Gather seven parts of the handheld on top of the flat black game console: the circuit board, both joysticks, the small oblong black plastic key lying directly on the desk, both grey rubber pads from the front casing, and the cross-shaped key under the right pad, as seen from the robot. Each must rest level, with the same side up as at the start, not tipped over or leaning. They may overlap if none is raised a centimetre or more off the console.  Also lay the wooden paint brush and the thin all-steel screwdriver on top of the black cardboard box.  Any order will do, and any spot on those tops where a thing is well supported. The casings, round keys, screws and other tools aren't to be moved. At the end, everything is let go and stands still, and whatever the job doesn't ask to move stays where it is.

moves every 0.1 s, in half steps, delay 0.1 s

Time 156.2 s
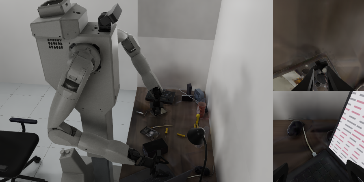C534 R545808491593535489489500401089e393752515 L537835646499600503400499495020e481706702 E500558

hold
hold
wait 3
L500500500
L500500500498500500514
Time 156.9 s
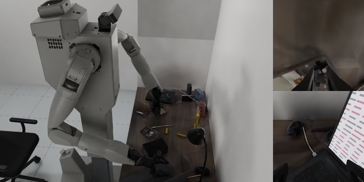C534 R545808491593535489489500401089e393752515 L536835646499600503400499495020e481706702 E500558

hold
L500498502500500500496
L500498504500500500494
L500498502500500500495
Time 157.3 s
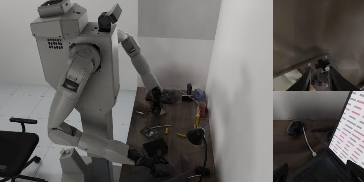C534 R545808491593535489489500401089e393752515 L536835646499600502400499496025e481706702 E500558

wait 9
L500498498
hold
L500500500
hold
hold
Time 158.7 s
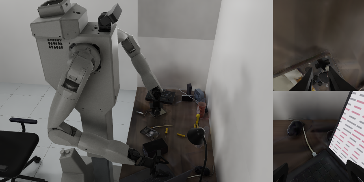C534 R545808491593535489489500401089e393752515 L536835646499600502400499496023e481706702 E500558

hold
L500498496
L500498496
L499498494
L500498496
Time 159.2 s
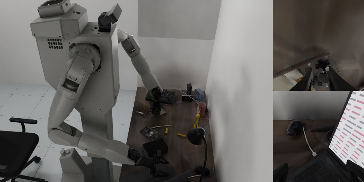C534 R545808491593535489489500401089e393752515 L536836646499600502400499496023e481706701 E500558

L500500500
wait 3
L500500500500500500495
L500500500500500500495
L500500500500500500495
L500498500500500500495
L500498500500500500495
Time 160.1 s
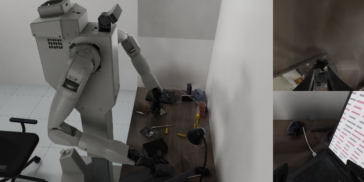C534 R545808491593535489489500401089e393752515 L536836646498600502400498496017e481706701 E500558

L502500502500500500495
L500500502500500500495
L500498500500500498495
L500500502500500498507
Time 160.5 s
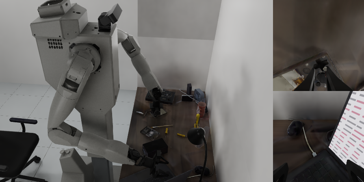C534 R545808491593535489489500401089e393752515 L536836646498600502400498496016e481706701 E500558

L502498502
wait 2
L502496504
L505494506
L505490506
L505488508
L505486506
L502484504
L502482504
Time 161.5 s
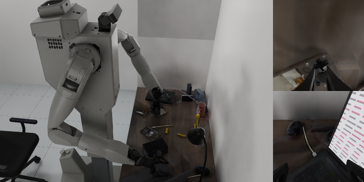C534 R545808491593535489489500401089e393752515 L536835646499600502400499496016e481706702 E500558

L502482504
L502486504
L502488504
L502492504
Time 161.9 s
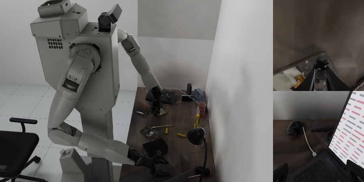C534 R545808491593535489489500401089e393752515 L536834645499600501400499496016e480705702 E500558

L502492504
L502492504
L502492504
L502492504
L502494502
hold
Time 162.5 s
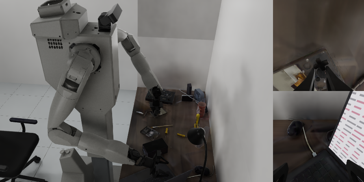C534 R545808491593535489489500401089e393752515 L536833646499600502400499496016e480705703 E500558

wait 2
L500476504
L501452510
L510450539502504500500
L521458566502508498500
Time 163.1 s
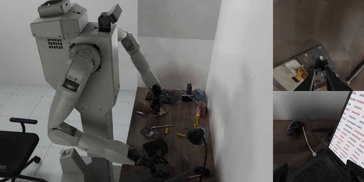C534 R545808491593535489489500401089e393752515 L536827647498600502400498497016e479701705 E500558

L521470566502510498500
L514480569502508500500
L514488573500510500500
L516490577500510500500
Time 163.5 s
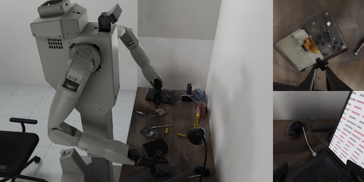C534 R545808491593535489489500401089e393752515 L539823659499600502400499504016e478695709 E500558

L512492551
L512492555502504500500
L513492561500510500500
L516490573500510500500
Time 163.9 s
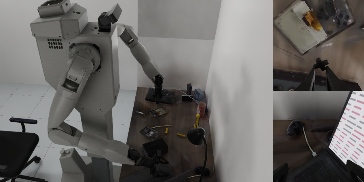C534 R545808491593535489489500401089e393752515 L541822670499600502400498510016e476691712 E500558

L510490555
L510490557502504500500
L510492559500510500500
L516492569500510500500
